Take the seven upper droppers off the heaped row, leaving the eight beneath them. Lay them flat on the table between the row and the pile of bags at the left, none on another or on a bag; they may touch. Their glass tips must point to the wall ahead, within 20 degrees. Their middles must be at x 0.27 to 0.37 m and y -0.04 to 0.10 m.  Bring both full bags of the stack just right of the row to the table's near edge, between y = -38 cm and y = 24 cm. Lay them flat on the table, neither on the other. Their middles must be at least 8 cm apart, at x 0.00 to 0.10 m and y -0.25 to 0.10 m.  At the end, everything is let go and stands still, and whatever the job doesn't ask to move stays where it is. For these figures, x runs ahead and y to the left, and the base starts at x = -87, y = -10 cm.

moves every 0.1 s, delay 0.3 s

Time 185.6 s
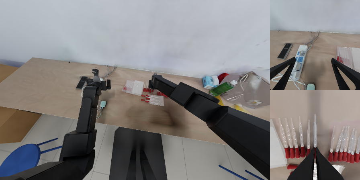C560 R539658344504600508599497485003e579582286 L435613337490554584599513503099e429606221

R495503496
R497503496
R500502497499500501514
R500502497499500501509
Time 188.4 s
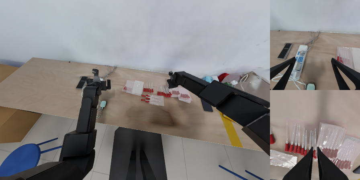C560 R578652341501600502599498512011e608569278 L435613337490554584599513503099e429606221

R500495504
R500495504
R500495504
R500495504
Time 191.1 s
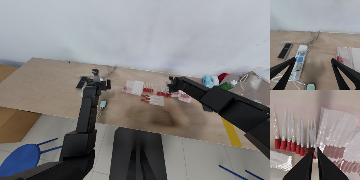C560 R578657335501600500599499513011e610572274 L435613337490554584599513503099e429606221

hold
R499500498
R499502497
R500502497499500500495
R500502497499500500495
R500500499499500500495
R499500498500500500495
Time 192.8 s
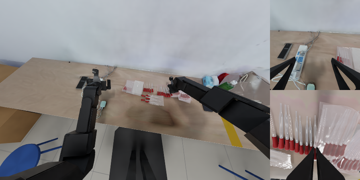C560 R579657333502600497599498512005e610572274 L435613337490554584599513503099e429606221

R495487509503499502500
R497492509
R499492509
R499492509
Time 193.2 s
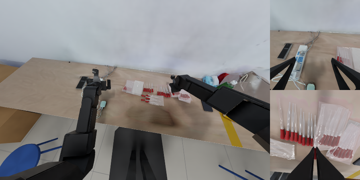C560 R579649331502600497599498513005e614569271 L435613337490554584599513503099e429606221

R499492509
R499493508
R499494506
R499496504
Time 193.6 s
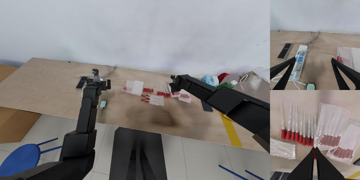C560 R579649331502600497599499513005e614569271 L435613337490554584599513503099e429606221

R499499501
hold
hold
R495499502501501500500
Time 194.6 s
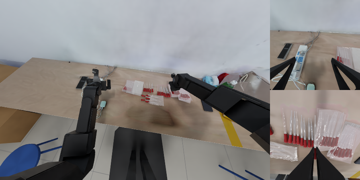C560 R576648334503600500600497506005e612570273 L435613337490554584599513503099e429606221

R445508512506510502500
R457517507503508500500
R467525503501504500500
R484526499499503499500
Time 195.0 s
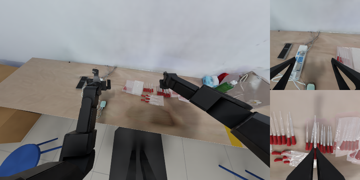C560 R556648340502599510600498492005e599577278 L435613337490554584599513503099e429606221

R493523497498502499500
R497520495
R495518493
R494512493
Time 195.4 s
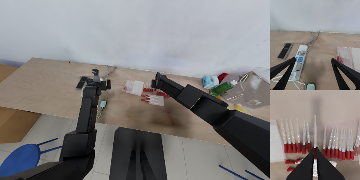C560 R544654344502599514599500487005e586582282 L435613337490554584599513503099e429606221

R495509492
R498507492
R499507492
R498507492
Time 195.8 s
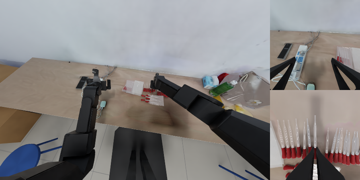C560 R543657345503599514599499486005e583583282 L435613337490554584599513503099e429606221

R498507493
R498507493
R499504495
R500501497499500500514
R500500499500500500507
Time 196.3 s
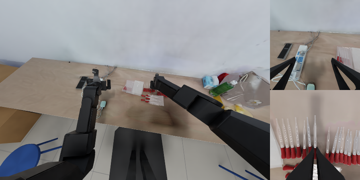C560 R542659344503599513599499486005e583584282 L435613337490554584599513503099e429606221

hold
hold
hold
hold
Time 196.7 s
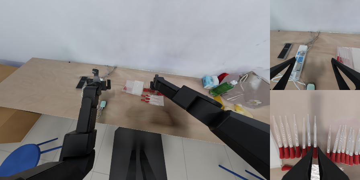C560 R542659343503599512599499486013e583584281 L435613337490554584599513503099e429606221

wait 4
R500496504
R501492508
R502482519
R504474528500500499500
R522470531501498499540
R537472526501496500540
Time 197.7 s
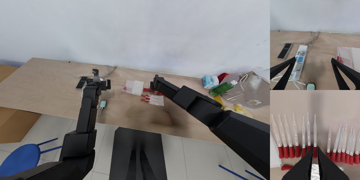C560 R542660342503599511599499486013e583584282 L435613337490554584599513503099e429606221

R557483511499498499540
R568488505499499498536
R562487504499498499524
R555486504499497500511
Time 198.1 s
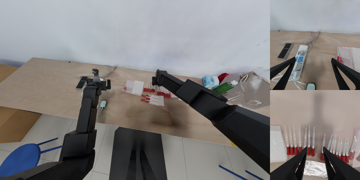C560 R548652350501600509600500492050e587578285 L435613337490554584599513503099e429606221

R553485505499497500500
R557485506500498499500e527484491
R552490503e522489489
R543497496501503499500
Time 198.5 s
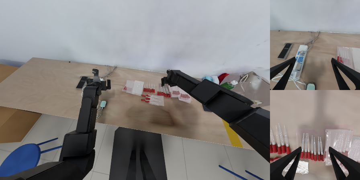C560 R571651348500600504600500497077e601573281 L435613337490554584599513503099e429606221

R524504491
R512510488
R504506492
R503500498
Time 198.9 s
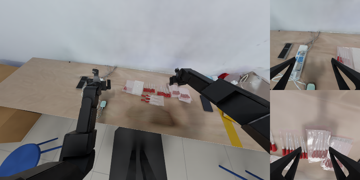C560 R587648348501600506600499499077e609569277 L435613337490554584599513503099e429606221

R504496502
R505496502
R504496502
R504496502
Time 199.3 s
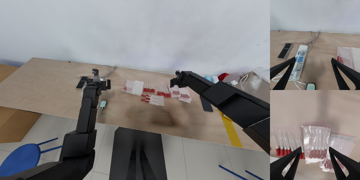C560 R589651345501600504600499498077e610570275 L435613337490554584599513503099e429606221

R504496502
R503497502
R501498501
hold
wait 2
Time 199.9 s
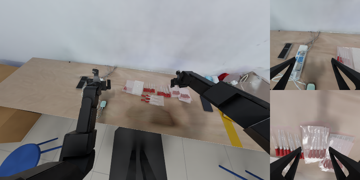C560 R590651345501600504600499498077e611570275 L435613337490554584599513503099e429606221

R502503495499500500500
R502508491498501500500
R502511487497501499500
R500515482496500500500
R499515482496499500500
R500513484496500500500
R500509489
R500507491
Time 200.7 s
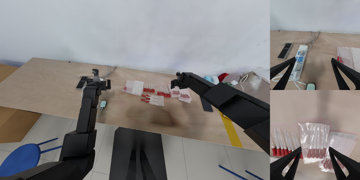C560 R590653342501600502600499497077e611571274 L435613337490554584599513503099e429606221

R501506492
R501505493
R500504494
R499504494
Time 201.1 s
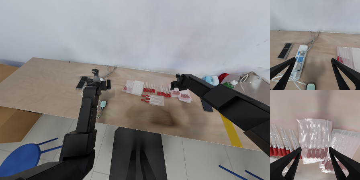C560 R590655339500600500600500497077e611571273 L435613337490554584599513503099e429606221

R500505495
R500504496
R499501498
hold
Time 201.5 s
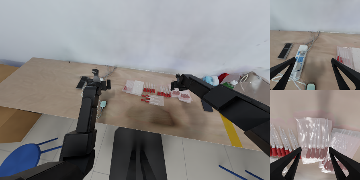C560 R590656339500600500600499497077e611572273 L435613337490554584599513503099e429606221

R499501499500499499495
R500500499500499499495
R499500499500500500495
R500500500500500500490
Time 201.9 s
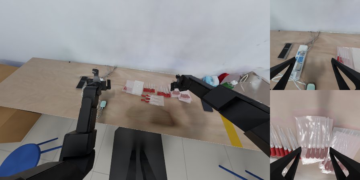C560 R590656338501600499600499497077e611572273 L435613337490554584599513503099e429606221

R501500500500500500495
R500499501500500500490
R499499501500500500490
R499499501500500500490
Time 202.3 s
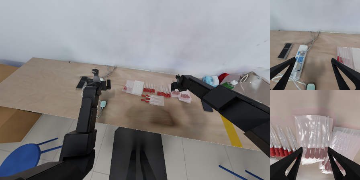C560 R590656338501600499600499497069e611572272 L435613337490554584599513503099e429606221

R499499501500500500490
R499499501500500500495
R499499501500500500495
R500495506500500500495
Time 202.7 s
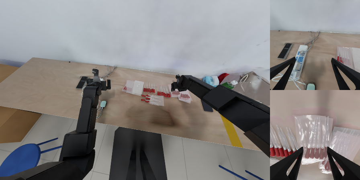C560 R590656338501600499600499497066e611572272 L435613337490554584599513503099e429606221

R501490510500500500505
R502483506
R501476504
R498471503
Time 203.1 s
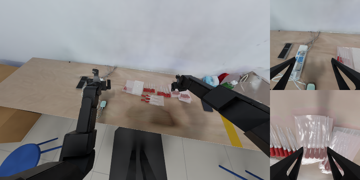C560 R590656338501600498600499497065e611572272 L435613337490554584599513503099e429606221

R501471501
R500481502
R498489504
R498494504
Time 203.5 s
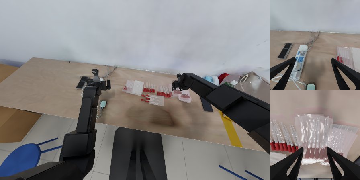C560 R591650337502600497600498496065e613570272 L435613337490554584599513503099e429606221

R499495504
R499495504
R500494504
R499495503
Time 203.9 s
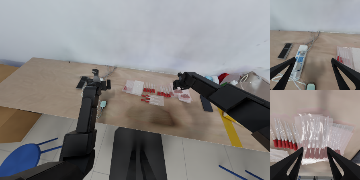C560 R591648337502600498600498497065e615569271 L435613337490554584599513503099e429606221

R500497502
R501498502
R501498502
R501498501
R501498501
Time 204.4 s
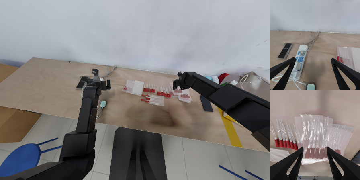C560 R590647337501600498600499497065e615569271 L435613337490554584599513503099e429606221

R501498501
R501498501
R501498501
R501498501
R500498501
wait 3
R496499496
R494499491
R486501478
R481505467
R472509451499498500500
R467508446500499500500
R461505443500498502500
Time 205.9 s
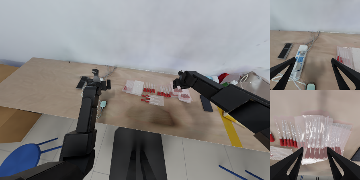C560 R588644335501600501600499495065e617569268 L435613337490554584599513503099e429606221

R460504444500499502500
R461503444501499501500e501511480
R461505441e498511481
R462504440499497501500
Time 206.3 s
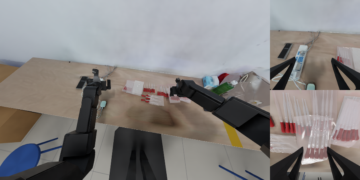C560 R577645317502600502600498491065e619573259 L435613337490554584599513503099e429606221

R462505440499499502500
R459509440500499503505
R455512440499498503500
R461522445497498503505
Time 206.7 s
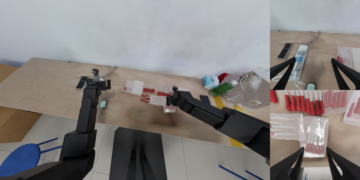C560 R566644299505600506599496488061e618578252 L435613337490554584599513503099e429606221

R500500500500500500505
R500500500500500500500
R503498509505501499505
R493506489
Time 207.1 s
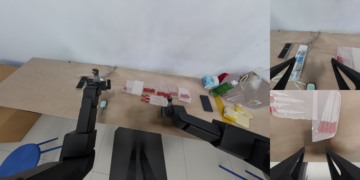C560 R554648281502600507599499489056e613585246 L435613337490554584599513503099e429606221

R493507487497499501505
R494505489
R495505490498499500505
R495506490
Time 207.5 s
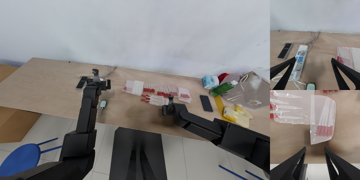C560 R556646286504599511599498488051e614584246 L435613337490554584599513503099e429606221

R495505491498499501505
R497502494
R500500498500500500505
hold
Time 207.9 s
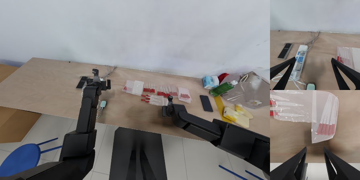C560 R555647284503599510599498488047e614585246 L435613337490554584599513503099e429606221

R501499501500500500505
hold
R501499501500501499505
hold
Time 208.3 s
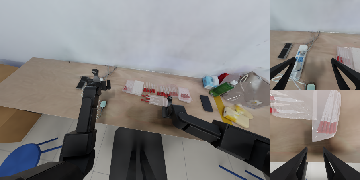C560 R554648283503600509599499489042e613585245 L435613337490554584599513503099e429606221

R499499501500499500505
R499499501
R500499501500500500505
hold
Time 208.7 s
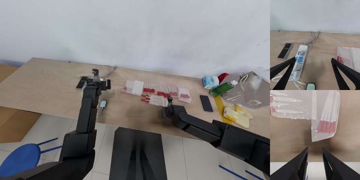C560 R555648283503600509599498488038e613585245 L435613337490554584599513503099e429606221

R500499501500500500505
hold
R500499501500500500505
hold
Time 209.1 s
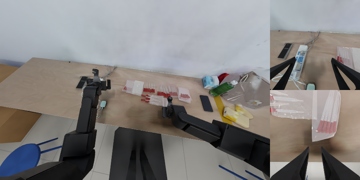C560 R554648283503600509599498488033e613585245 L435613337490554584599513503099e429606221

R500499501501500500505
hold
R500499500500500500505
hold
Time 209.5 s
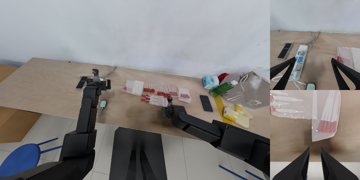C560 R554648282503600509599498489028e613585245 L435613337490554584599513503099e429606221

R500499501500500500505
hold
R500499501500500500505
hold
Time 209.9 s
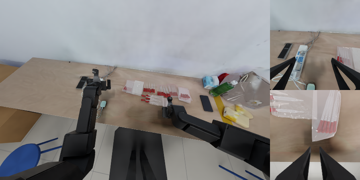C560 R554648282503600509599498489024e613585245 L435613337490554584599513503099e429606221

R500499501500500500505
hold
R500500500500500500505
hold
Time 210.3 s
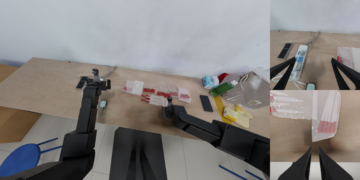C560 R554648283503600509599498489019e613585245 L435613337490554584599513503099e429606221

R500500500500500500505
hold
R500500500500500500505
hold
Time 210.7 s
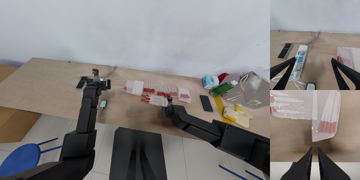C560 R554648283503600509599498489015e613585245 L435613337490554584599513503099e429606221

R500500500500500500505
hold
R500499499500500500505
hold
